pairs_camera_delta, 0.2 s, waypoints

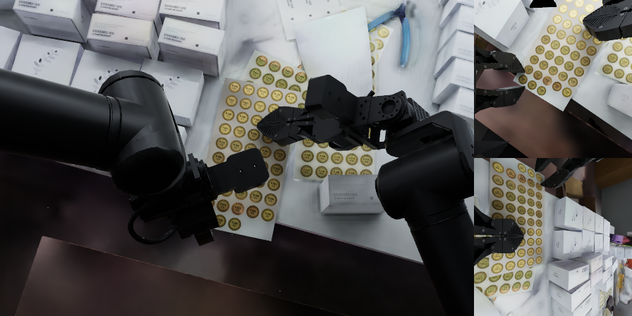R 52 -52 912, -70 4 72, 19 -95 24, 0. L -62 99 882, 1 24 97, 32 92 -23, 31. Camera 895, 0 -25 -97

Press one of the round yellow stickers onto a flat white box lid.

R: position x=+1 y=+1 z=+2 rotation rx=-0.3 ry=+0.3 rz=+0.1 | L: position x=+0 y=+0 z=+1 grip=-17
